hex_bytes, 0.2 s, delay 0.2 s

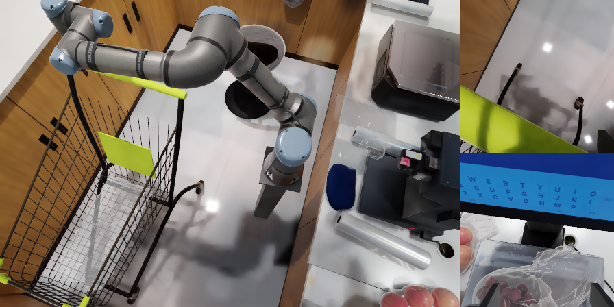R 413 637 -395, 47 88 -11, -22 0 -98, 87. L -517 896 732, 0 100 0, 98 0 18, 88. Camera 1048, 0 92 40, 100 0 0

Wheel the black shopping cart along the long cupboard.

8008008008008008000157DC7CC807800800800000
